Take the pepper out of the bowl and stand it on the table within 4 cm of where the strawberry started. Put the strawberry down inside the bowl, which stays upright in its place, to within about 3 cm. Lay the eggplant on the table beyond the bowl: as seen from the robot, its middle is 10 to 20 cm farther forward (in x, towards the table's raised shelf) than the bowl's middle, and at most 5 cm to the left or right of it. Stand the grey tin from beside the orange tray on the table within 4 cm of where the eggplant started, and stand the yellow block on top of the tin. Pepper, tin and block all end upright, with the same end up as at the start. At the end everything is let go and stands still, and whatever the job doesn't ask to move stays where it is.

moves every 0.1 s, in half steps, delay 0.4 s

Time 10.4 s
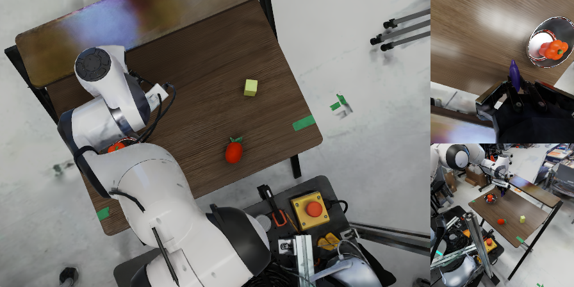C583 R444816313500600500430500428027e497691224

R477518500
R492512501
R499512503
R496520499
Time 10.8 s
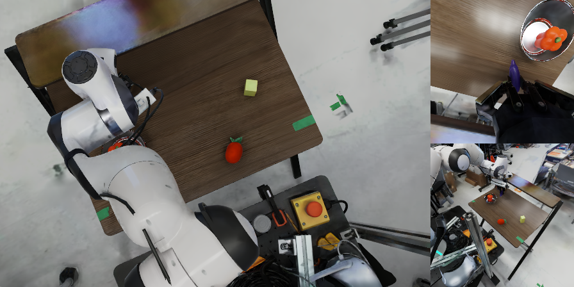C583 R438820313500600500427500432027e493697225

R494520500
R494514500
R496510501
R496512499
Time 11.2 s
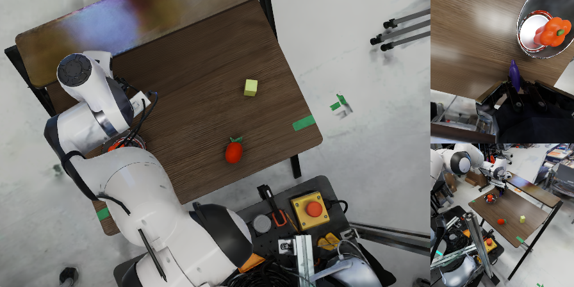C583 R436824313501600500426501433027e492701225

R496512499
R496508501
hold
hold
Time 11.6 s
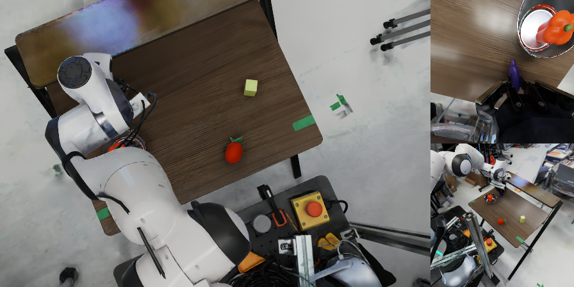C583 R435827313501600500426501433027e491704225

hold
hold
R499498498498500501536
R500498500498500501536
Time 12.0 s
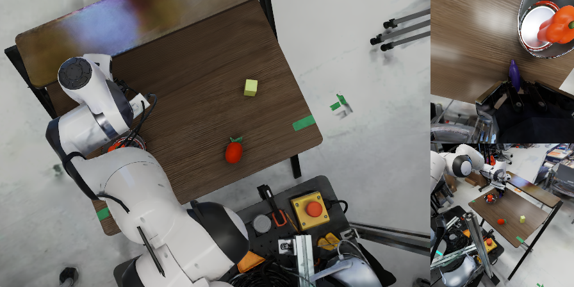C583 R435828313501600500426501433027e491705226

R500498500500500500536
R500500500500500500528
R499456496500500500520
R501408496500502500512
R507384472500506500500
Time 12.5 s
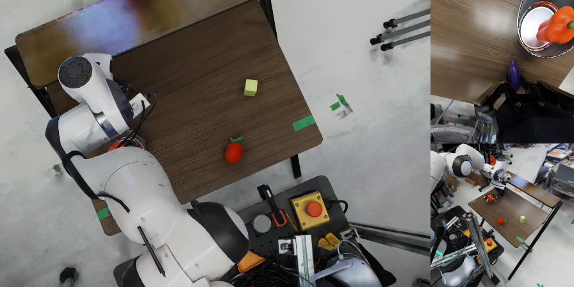C583 R435828313501600500426500433039e491704226

R514400452499508498500
R517448441501508497500
R517466443502510499500
R518480440502510499500
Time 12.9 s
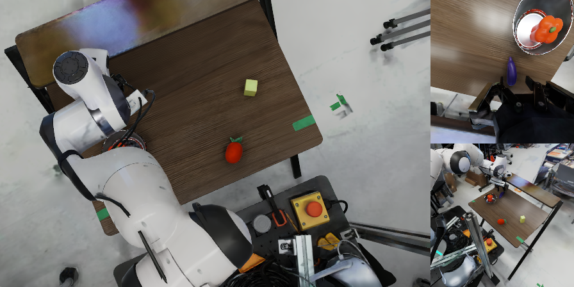C583 R434816312499600500425499434063e492698224

R519484436500510500500
R510492458
R509498467502504499500
R510502469502506499500
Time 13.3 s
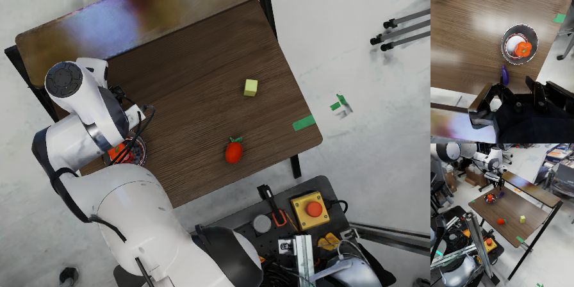C583 R436804301500600499421500439063e494681216

R510500458502506499500
R507496472
R509502484500504500500
R508510486
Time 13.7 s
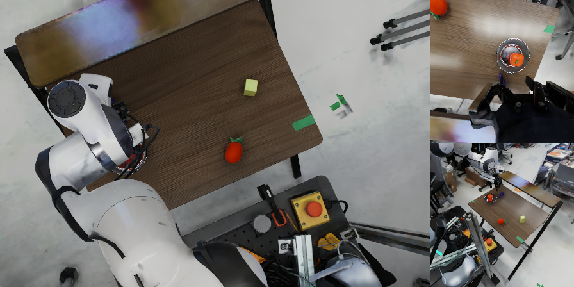C583 R438803292500600499418500442063e496674211

R505510483
R503506484500502500500
R503504486
R504506488500504500500
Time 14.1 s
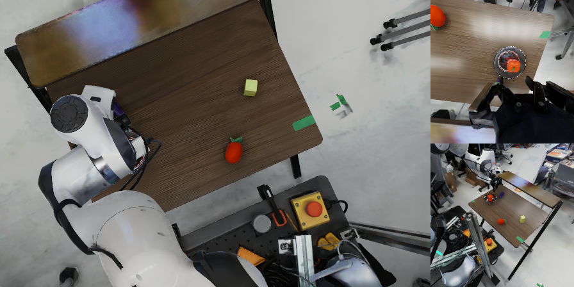C583 R439804287500600500417500444063e496671208

R502508487
R503504490
R502500495
hold
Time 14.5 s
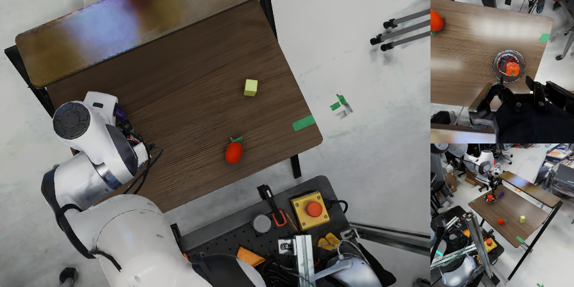C583 R440806284500600499416500445063e496671207

hold
hold
hold
hold
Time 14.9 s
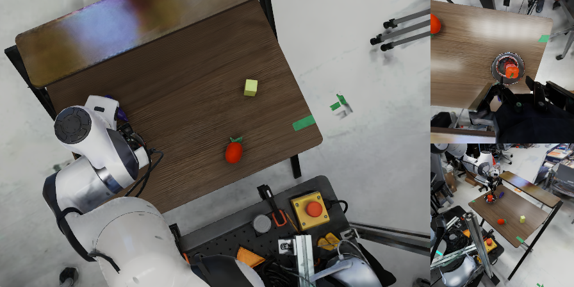C583 R440807283500600500416500446063e496671207

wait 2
R501520497500506500492
R504540494500510500492
R503536497502506499494
R498530501502506499500
R498522501500508500500
R501532502498508501500
R498524505
R495514504
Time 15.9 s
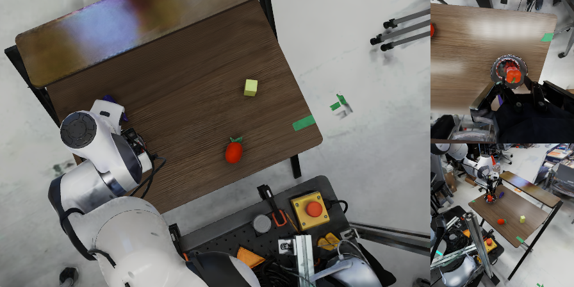C583 R441812282500600500413500451055e494673208

R496510501
R499518498
R498520501
R496518501
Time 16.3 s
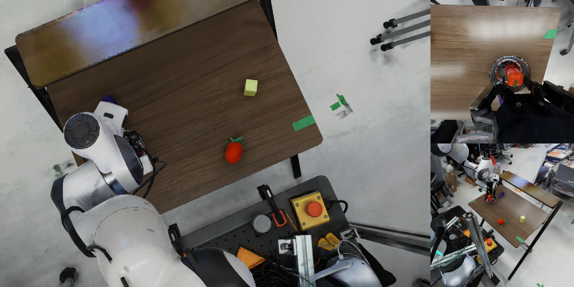C583 R441817282500600500411500455055e492676209

R497516503
R497514503
R497508503
R496502501
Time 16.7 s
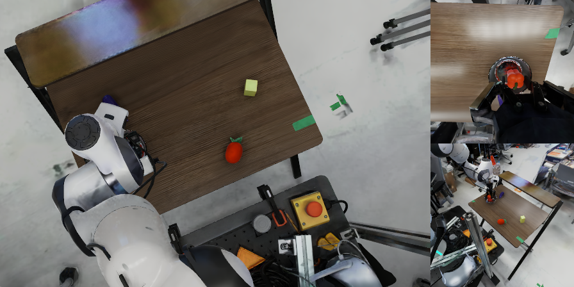C583 R441819281500600500411500455055e492677210

hold
hold
hold
hold
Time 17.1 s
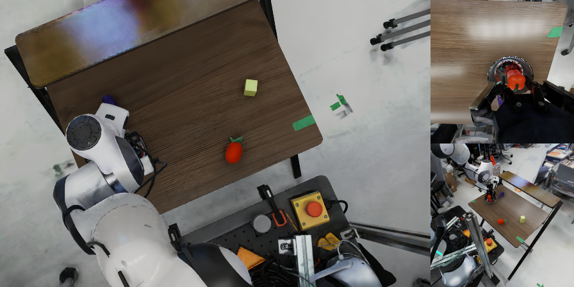C583 R441821282500600500411500455055e491679210

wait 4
R500500500500500500460
R500500500500500500460
R500500500500500500460
R500500500500500500460
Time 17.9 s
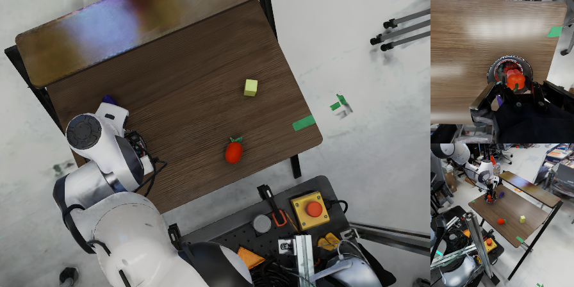C583 R441822282500600499411500454055e491679211

R500500500502500499460
R500500500502500499460
R500468500502500499460
R502438499
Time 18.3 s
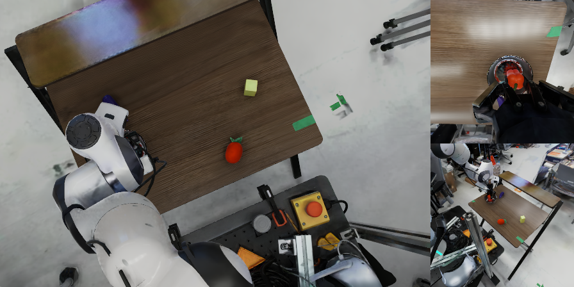C583 R441821282500600499411500454041e491679211

R503412497
R505412496
R504456499
R504488499
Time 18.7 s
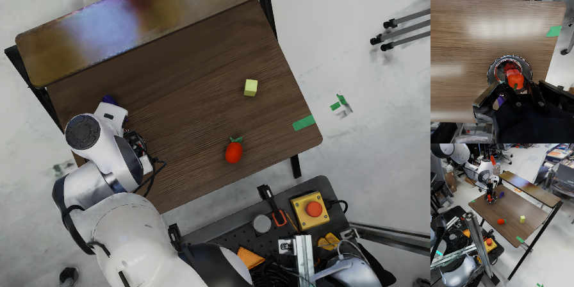C583 R440819282500600500411500454041e492677210

R502506499
hold
R498496501
R500496500
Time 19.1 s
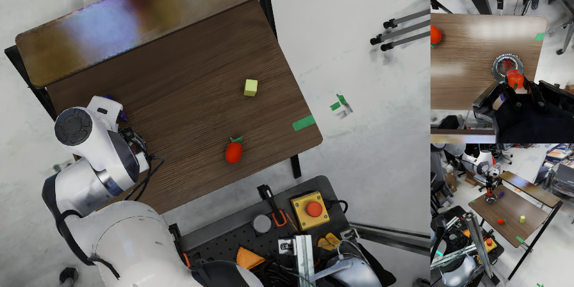C583 R441805282500600500411500454041e496669205

hold
hold
hold
hold
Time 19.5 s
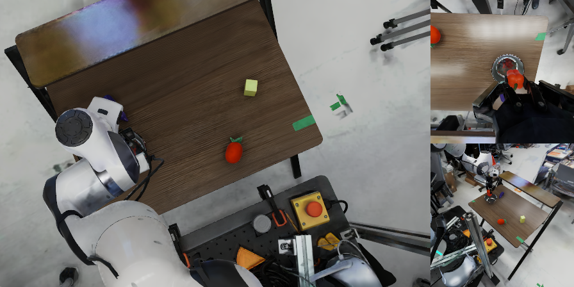C583 R441806282500600500411500454041e496670206

hold
R526496501500506500490
R554492502500514500490
R569492502500518500490
R564496500499516503490
R559502499499516503490
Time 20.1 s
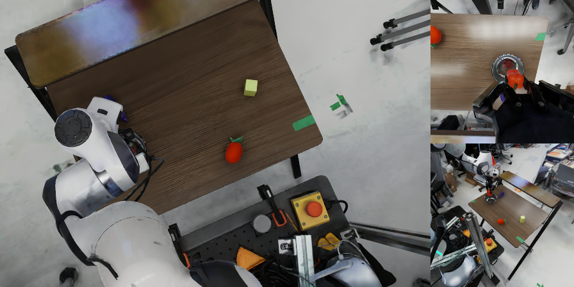C583 R441806282500600500411500454041e496669205

R562504501501516502490
R562504501501516502490
R559506499501516502490
R562510501500518500490
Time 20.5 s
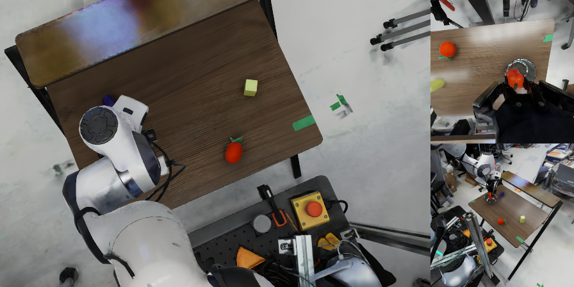C583 R454804282501600500406501466041e501665204

R562512501500518500490
R555520499501516502490
R554528502501516502490
R533518503501508502490
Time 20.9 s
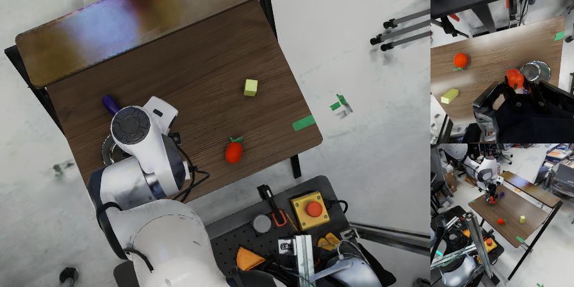C583 R468806282501600500402500478041e505662204

R518524504500508500490
R513530502501510502490
R522538501500510500490
R514522503
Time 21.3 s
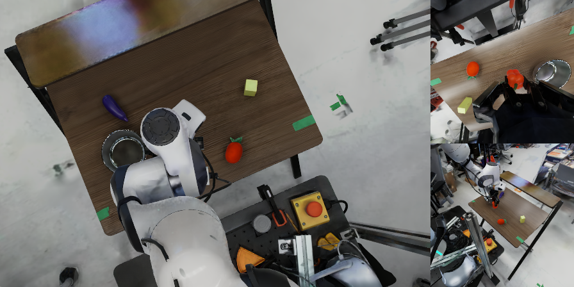C583 R480809282501600500401501490041e507662206

R499514503
R494516502
R501524502
R501522504
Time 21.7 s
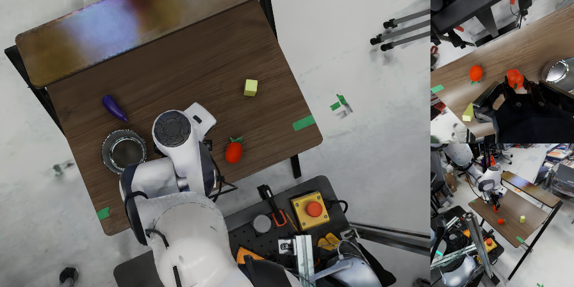C583 R484815282501600500400501496041e506664208

R497516503
R497516503
R499518503
R499516504
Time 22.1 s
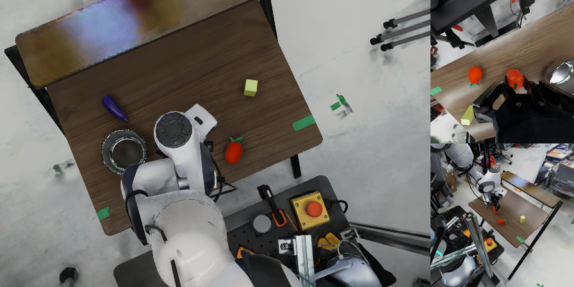C583 R484818282501600500400501496041e505666210

R497508503
R495502504
R496502501
hold
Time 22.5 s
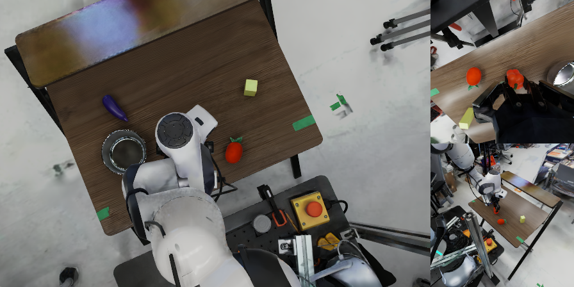C583 R485821282501600500400501496041e505668211

hold
hold
hold
hold
hold
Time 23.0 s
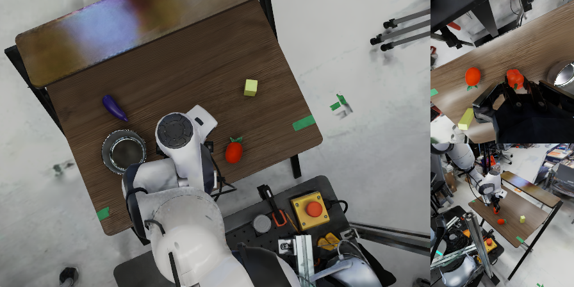C583 R484821282501600500400501496041e505668212

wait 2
R500500500500500500527
R500500500500500500527
R500500500500500500527
R500500500500500500521
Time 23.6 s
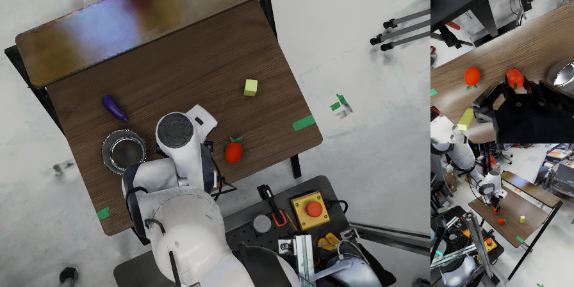C583 R484821283500600500400500496041e505668212

R503452501500500500512
R504404501
R530394495498508501500
R556424490497516499500
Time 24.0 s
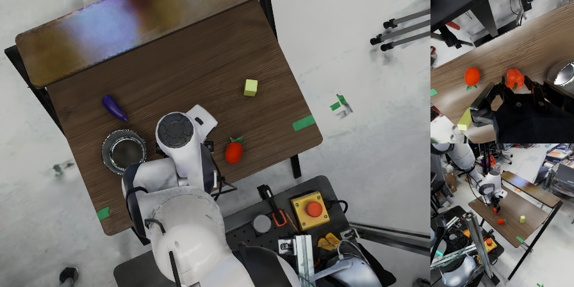C583 R484821283500600500400500496060e505667211

R575476496501518497500
R570486498501518497500
R566492495500518500500
R571498497500518500500
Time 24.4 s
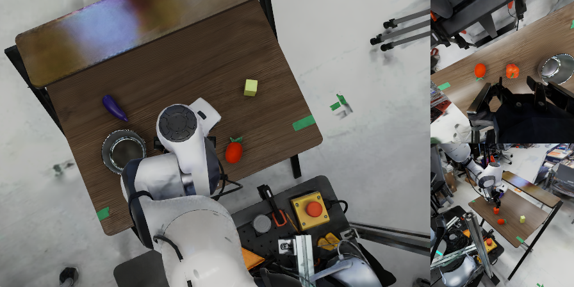C583 R487805283499600500400499500068e511659205

R544500497500510500500
R532508495500508500500
R530512495500510500500
R542516497500512500500
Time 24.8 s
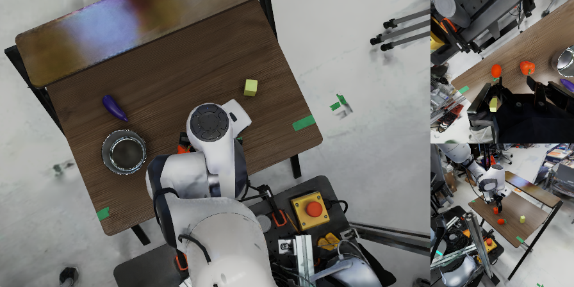C583 R502803283500600500401500514068e516656203

R528510500500506500500
R508512499500504500500
R504518499500506500500
R508524499500506500500
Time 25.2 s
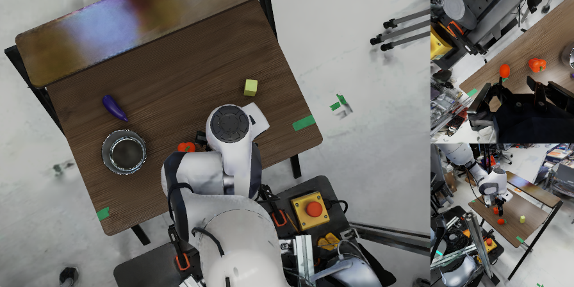C583 R510805283500600500402500521068e518656204

R506518500500504500500
R504512501500504500500
R504512499
R506514500500504500500
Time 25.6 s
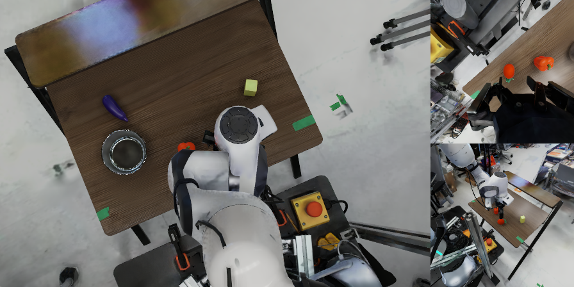C583 R513808283500600500403500525068e518657206

R506514500
R503506501
hold
hold
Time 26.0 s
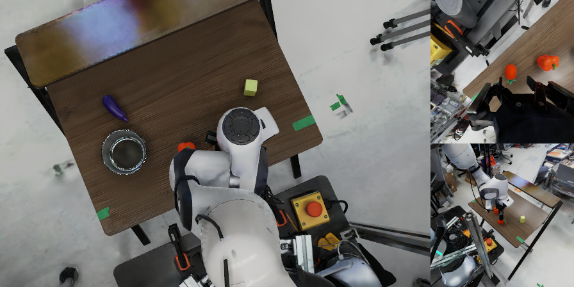C583 R514811283500600500404500528068e517659208

hold
hold
R499522498
R499540498500498500500
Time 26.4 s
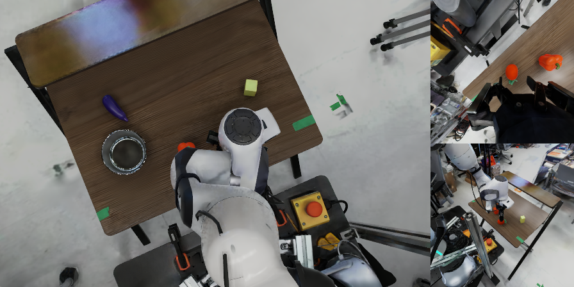C583 R515812283500600500404500528068e517659209

R500548500
R499528504
R497514503500498500500
R499516503
R502524499
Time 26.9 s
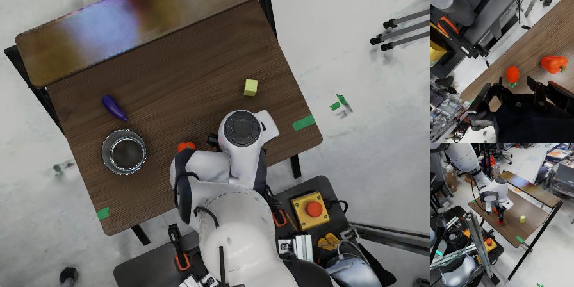C583 R515817282500600500404500528068e516662211

R501520504
R499514503
R499514503
R501516502
